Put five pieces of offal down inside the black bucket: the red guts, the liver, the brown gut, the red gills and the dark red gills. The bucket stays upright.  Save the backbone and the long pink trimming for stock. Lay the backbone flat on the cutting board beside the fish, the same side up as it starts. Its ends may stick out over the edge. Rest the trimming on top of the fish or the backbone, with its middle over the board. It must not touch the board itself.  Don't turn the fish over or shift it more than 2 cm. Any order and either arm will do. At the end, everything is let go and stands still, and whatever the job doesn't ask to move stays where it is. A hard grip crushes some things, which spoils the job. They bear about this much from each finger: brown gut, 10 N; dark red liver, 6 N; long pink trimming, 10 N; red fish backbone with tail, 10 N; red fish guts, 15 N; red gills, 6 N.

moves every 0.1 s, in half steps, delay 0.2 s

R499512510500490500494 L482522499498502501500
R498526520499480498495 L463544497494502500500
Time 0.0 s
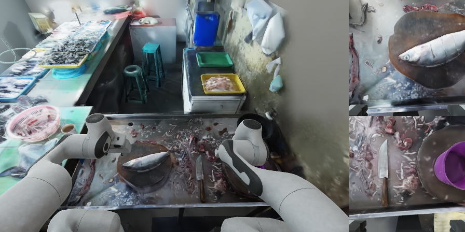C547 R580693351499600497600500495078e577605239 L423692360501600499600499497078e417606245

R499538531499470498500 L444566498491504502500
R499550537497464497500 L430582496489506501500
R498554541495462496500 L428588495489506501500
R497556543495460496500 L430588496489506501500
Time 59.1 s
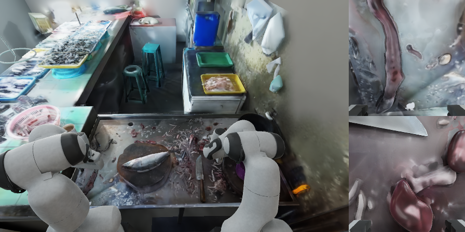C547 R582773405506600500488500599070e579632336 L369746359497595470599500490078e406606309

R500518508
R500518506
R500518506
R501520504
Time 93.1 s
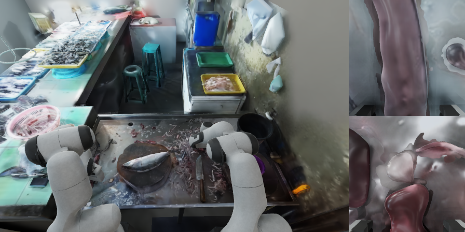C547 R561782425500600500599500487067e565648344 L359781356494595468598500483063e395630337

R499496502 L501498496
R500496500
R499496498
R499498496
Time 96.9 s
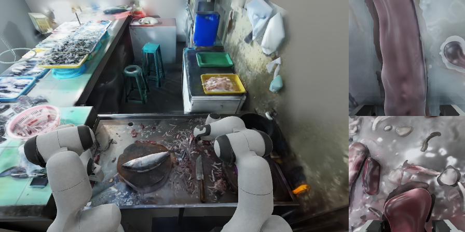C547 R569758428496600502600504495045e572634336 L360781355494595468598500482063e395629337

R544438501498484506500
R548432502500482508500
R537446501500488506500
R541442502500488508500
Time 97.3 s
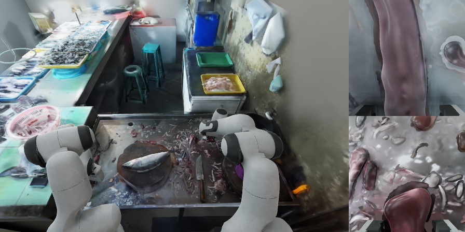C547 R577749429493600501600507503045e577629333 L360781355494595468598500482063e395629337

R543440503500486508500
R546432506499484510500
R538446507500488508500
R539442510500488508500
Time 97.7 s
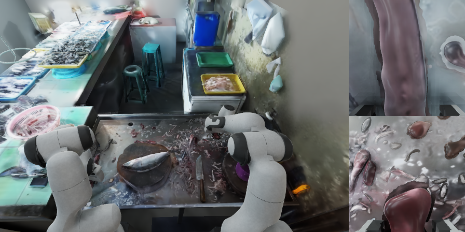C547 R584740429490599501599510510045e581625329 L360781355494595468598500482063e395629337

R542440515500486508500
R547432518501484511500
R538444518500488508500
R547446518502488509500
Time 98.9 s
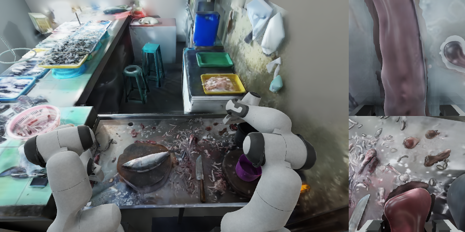C547 R609715430479598500593520532045e592620323 L360781355494595468598500482063e395629337

R573500536499484510500
R584506540501482511500
R568510539500488508500
R571512540501488511500
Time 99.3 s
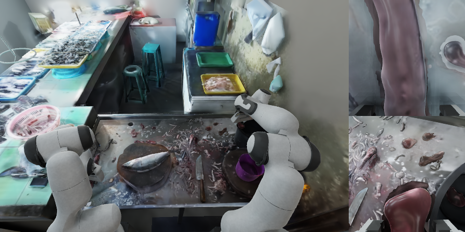C547 R620712431476597498589523540045e597622324 L360781355494595468598500482063e395629337

R575512541501486511500
R582512541501484511500
R570512540502488509500
R564514538500490508500
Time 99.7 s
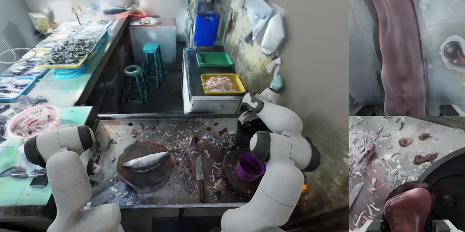C547 R631712432472596497585526546045e602627327 L360781355494595468598500482063e395629337

R554514537500490508500 L500502500
R548514535500490508500
R544514534500492506500 L500504500
R539514530501494504500
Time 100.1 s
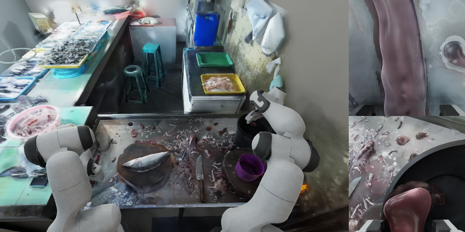C547 R640712434469595496581528551045e607633330 L360781355494595468598500482063e395629337

R533514529501496504500 L500504500
R528512525 L500504500
R524512524499496504500
R525512522
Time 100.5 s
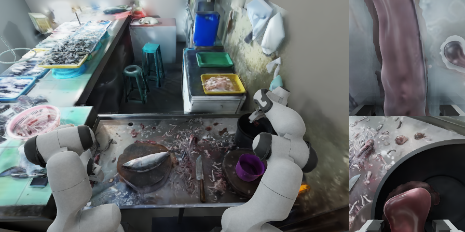C547 R645712436468595495580529553045e610638332 L360781355494595468598500482063e395629337

R525512522499496502500
R521514521
R516514517
R510514516
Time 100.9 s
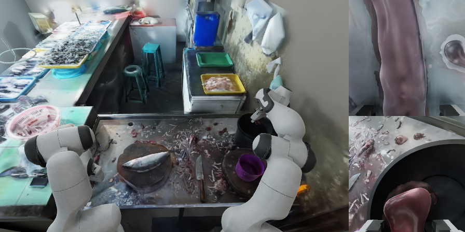C547 R647712437467594495578530554045e612641333 L360781355494595468598500482063e395630337

R506514514
R504512514
R505512512
R507510512
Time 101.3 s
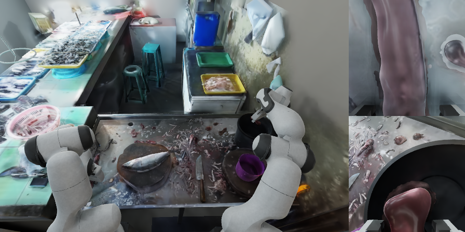C547 R648712437467594495578531555045e612643334 L360782355494595468598500482063e395630337

R507504512
R507496511
R505492506
R501492502
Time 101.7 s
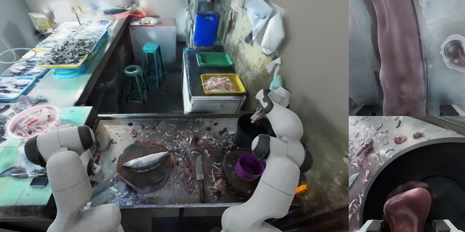C547 R648715438466594494578531555045e613646335 L360782355494595468598500482063e395630337

R500494500
hold
hold
R499502496
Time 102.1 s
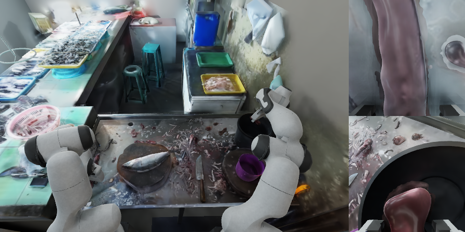C547 R649713439467594495578530555045e613647336 L359781355494595468598500482063e395630337

R499500498
R499500498 L500502500500500500473
R499500498 L500502500500500500473
R499500498 L502502501500500500489
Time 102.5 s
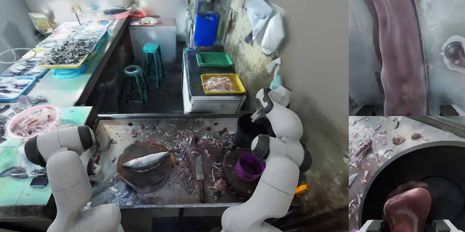C547 R649713439467594494578530555045e613647336 L359781355494595468598500482047e395630337

hold
hold
hold
R499528498
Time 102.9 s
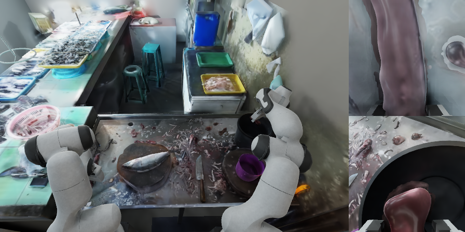C547 R649713439467594494578530554045e613647336 L359782355494595468598500482036e395630337

R499554498
R500580500
R503598505
R503598509
R505598510506498500500
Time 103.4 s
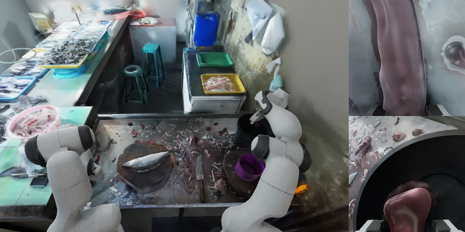C547 R648722438466594492578533553045e614649336 L360782355494595468598500482036e395630337

R505596510507496498500
R507590511507496498500
R507592511507496498500
R507594512507498498500
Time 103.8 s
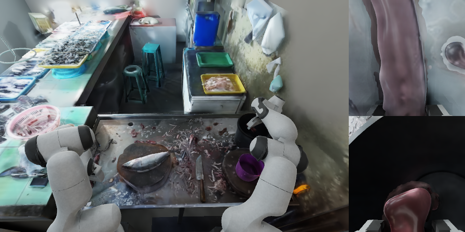C547 R648736437465593492578534553045e615654338 L360782355494595468598500482036e395630337

R507590512507498498500
R509592513507498496500
R510594516509496497500
R509590517509496497500
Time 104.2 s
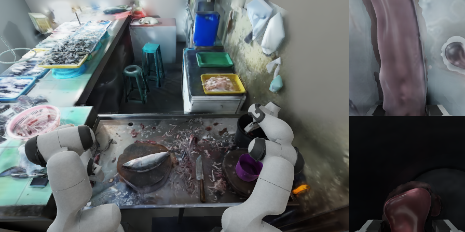C547 R647750437465593491578534552045e615660340 L360782355494595468598500482036e395630337

R511582518509496497500
R513570521507498496500
R513556521507498496500
R513542521507498496500
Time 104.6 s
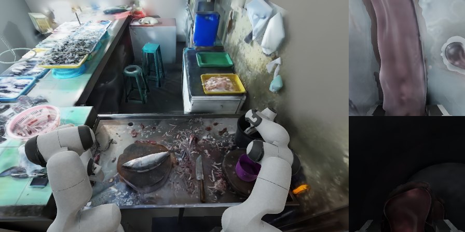C547 R647762436465593491578534553045e616667341 L360782355494595468598500482036e395630337

R512534522509498497500
R513530521509496497500
R511528520509496497500
R511528520507496496500
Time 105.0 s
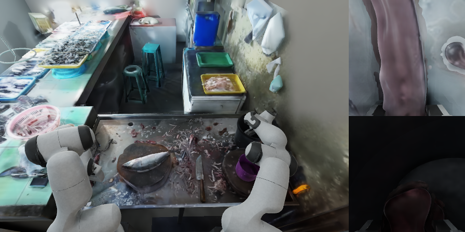C547 R647767436465593492578534553045e616671342 L360782355494595468598500482036e395630337

R511528518507498496500
R511528518507498496500
R509524517507498496500
R509520517507498496500
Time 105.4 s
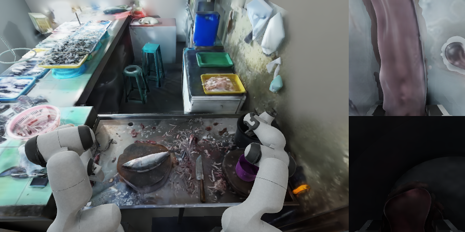C547 R647770437465593492578534553045e616674342 L360782355494595468598500482036e395630337

R509514517507498496516
R509512517507498496516
R509508517507498496510
R509508517507498496500
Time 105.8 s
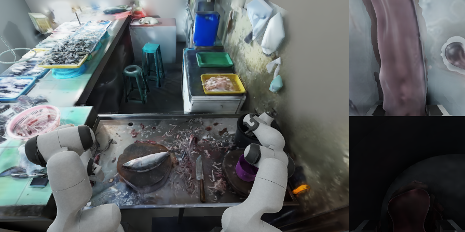C547 R647771437464593492578534553061e616676342 L360782355494595468598500482036e395630337

R508508515507496496500
R505508510505498497500
R503504505
hold
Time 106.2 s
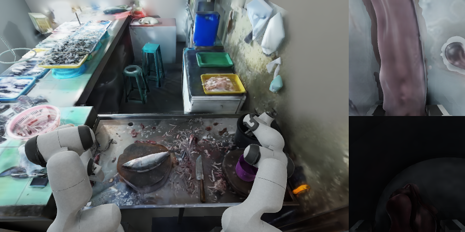C547 R649772439466594494578532554061e616677342 L360782355494595468598500482036e395630337

hold
hold
R498468499
R499440498
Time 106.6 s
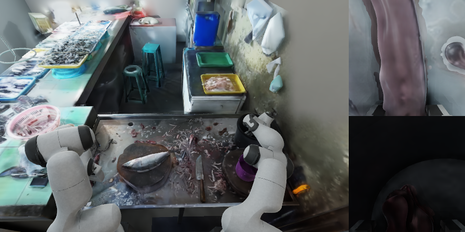C547 R649772439466594495578531555061e616677342 L360782355494595468598500482036e395630337

R499440498
R498420493
R494408486
R490396478493500504500
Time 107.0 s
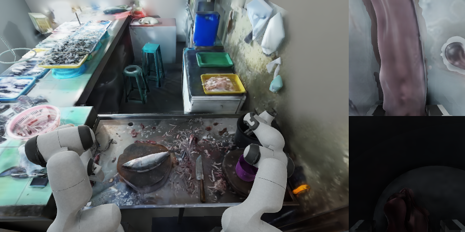C547 R650766442468595498578528556061e616675342 L360782355494595468598500482036e395630337

R489412474491500503500
R488408471491500503500
R489406467491502503500
R489398467489502503500
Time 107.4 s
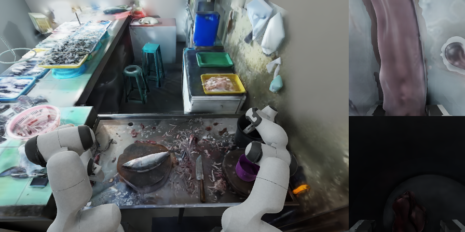C547 R650754443468595499578527557061e616668341 L360782356494595468598500482036e395630337

R489416466488504505500
R491412466488504505500
R491410466490504505500
R491402466491504503500
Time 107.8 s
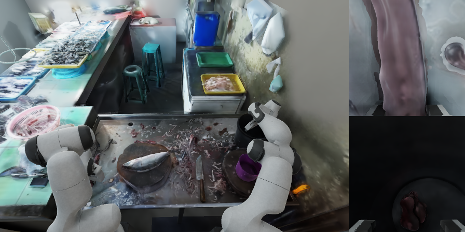C547 R650742443468595498577527557061e615661340 L360782356494595468598500482036e395630337

R491418466491504503500
R487414467493512502500
R484410468496520501500
R482402470496528499500
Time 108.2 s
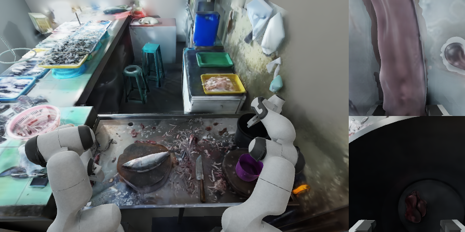C547 R650730444469595499578527556061e615655338 L360782356494595468598500482036e395630337

R484422470498524499500
R458440479501528498506
R432460490503534497506
R416474494503534497505
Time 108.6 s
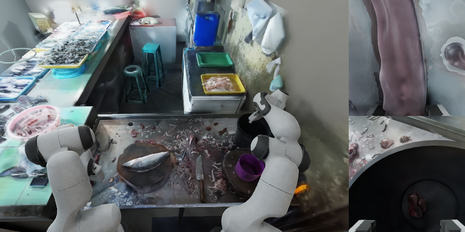C547 R650718444471596503584524549062e612647336 L360782356494595468598500482036e395630337

R403482496503534497500
R400486493503534497500
R400490491503536497500
R426492482502530499500
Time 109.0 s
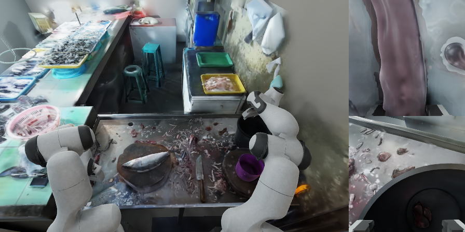C547 R638716449476596511591519537065e607640335 L360782356494595468598500482036e395630337

R428494483502530499500
R429496485502532499500
R422498489503536497500
R436498485503530497500
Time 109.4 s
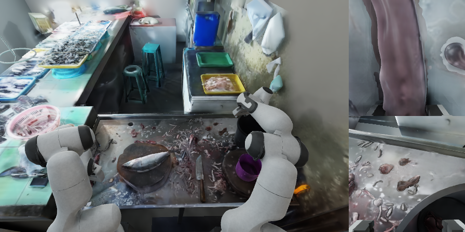C547 R625716453479596518595515526065e600635334 L360782356494595468598500482036e395630337

R436508485503532497500
R437518487504536495500
R434526491504538493500
R433540493504540493500
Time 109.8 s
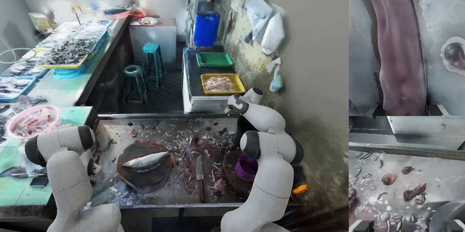C547 R614717456484596524598513514065e594633334 L360782356494595468598500482036e395630337

R437552494505540491500
R447562497505540491500
R471548491502530492500
R481558494502530492500
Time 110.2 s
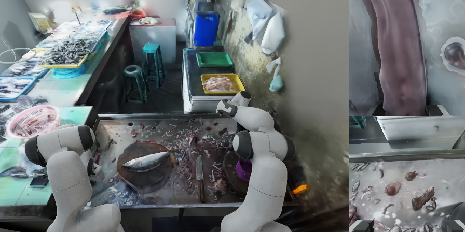C547 R601724459492595530600509498065e587634336 L360782356494595468598500482036e395630337

R487564496504532493500
R483576501505536491500
R486564498504530493500
R483568501504530493500
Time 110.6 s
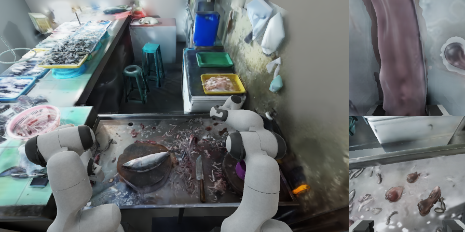C547 R596732461498594533599507486065e582637339 L360782356494595468598500482036e395630337

R484570506504532493500
R483576509507536492500
R491560510507530492500
R487564515507530492500
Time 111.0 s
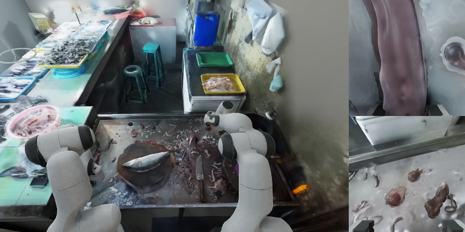C547 R590743462505593535597505474065e575643343 L360782355494595468598500482036e395630337

R488568519507532492500
R487570521507534490500
R492560519507528492500
R494556519509526492500
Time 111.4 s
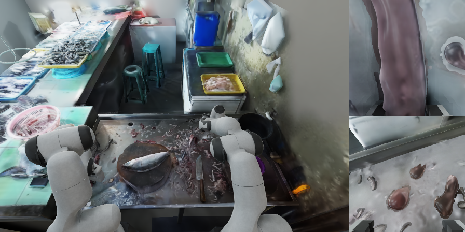C547 R584753464512592537593502463065e568651345 L360782355494595468598500482036e395630337

R501546519509524492500
R507538517508524494500
R510532516506522493500
R511526514506520495500
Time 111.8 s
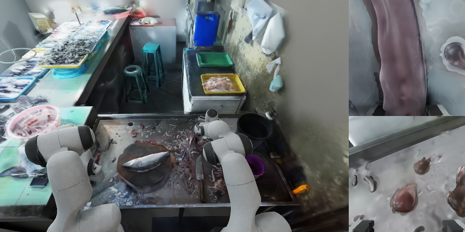C547 R580761466518591538589501455065e563660347 L360782355494595468598500482036e395630337

R514520510506518495500
R516518509504516495500
R517516507503516497500
R517514505503516497500
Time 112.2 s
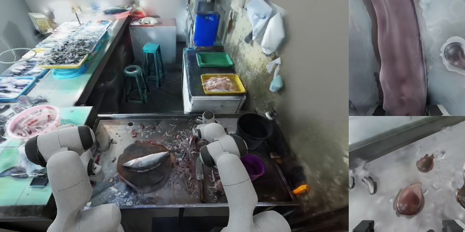C547 R578766468521590539587501451065e560666348 L360782355494595468598500482036e395630337

R518514503503516497500
R520508502501514496500
R521504500501514498500
R523500499501512498500
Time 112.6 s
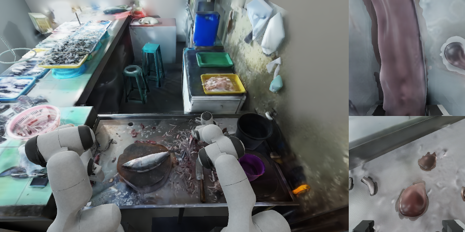C547 R577768469523589539586500449065e559669348 L360782355494595468598500482036e395630337

R525496499501512498500
R526496497499512498500
R526496497499512498500
R522498496498510499500
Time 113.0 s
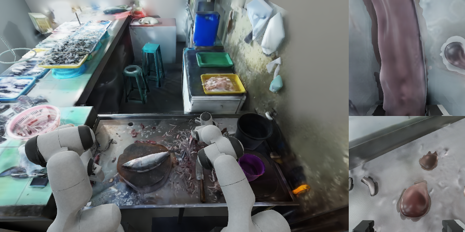C547 R577768469524588540585500448065e558670348 L360782355494595468598500482036e395630337

R514498496498506501500
R506500495
hold
hold
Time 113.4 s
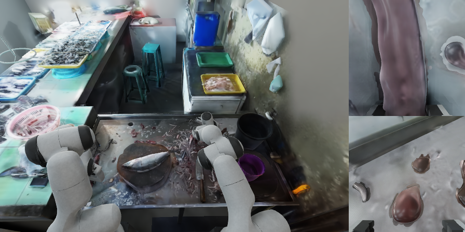C547 R580768469526589539583500444065e558670348 L360782355494595468598500482036e395630337

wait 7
L499490502
L499480504
L500460508
L503442511
L504448507
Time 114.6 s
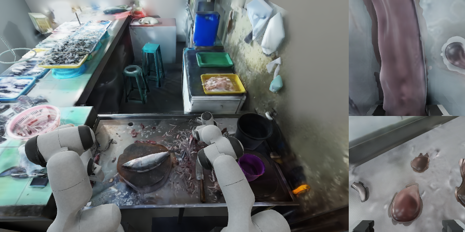C547 R580768469526589538583500444065e558670348 L359781356494595469598501482036e396629337

L506458502
L505472497
L504484493
L504490493
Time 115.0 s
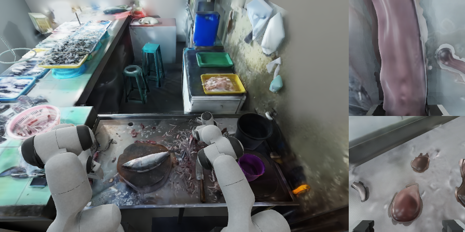C547 R580768469526589538583500444065e558670348 L359776358494595470598501483036e397626334

L504492495
L501492498
L500492500
L499494502
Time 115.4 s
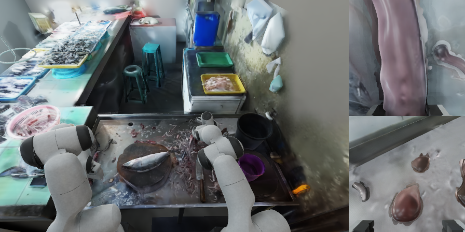C547 R579768469526589538583500444065e558670348 L360775357494595469599500483036e397625333

hold
hold
hold
hold
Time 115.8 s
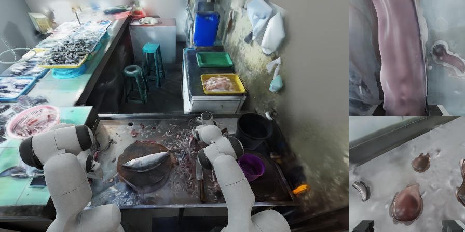C547 R579768469526589538583500444065e558670348 L360774357494595468599500483036e397624333

hold
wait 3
L502470501
L505440504
L518410510500486500500
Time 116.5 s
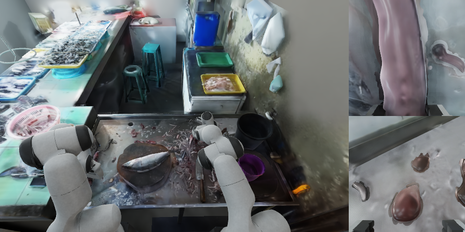C547 R580768469525589538583500444065e558670348 L360774357494595468598500482036e398623331

L531390516502472501500
L549386523502456501500
L563392527504446501500
L572402530504440501500
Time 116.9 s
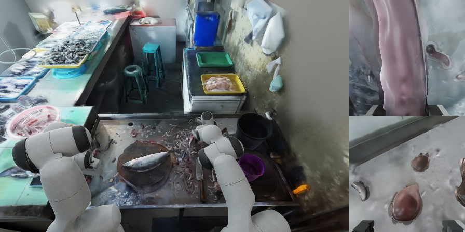C547 R580768469525589538583500444065e558670348 L362762359497594467600500490036e401616325

L576412531502440501500
L580424532502438499500
L583434537502438499500
L586446540502438499500
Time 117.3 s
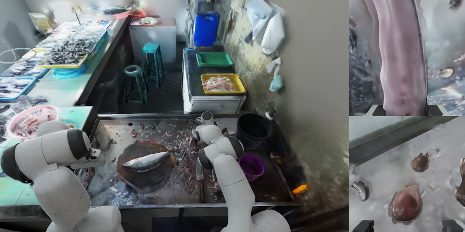C547 R580768469525589538583500444065e558670348 L371748364505594467598501517036e406609315

L589454545502438501500
L592466548502438501500
L593474551502438501500
L569484542501454498500
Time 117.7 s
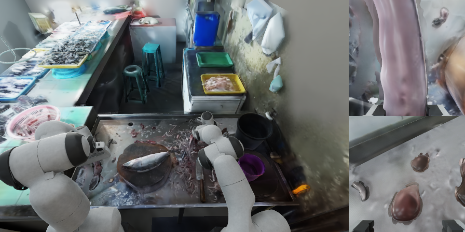C547 R580768469525589538583500444065e558670348 L383741369514595471590501544036e409606310

L569492542501454498500
L572496547501452498500
L560496543500458500500
L569498550500456500500
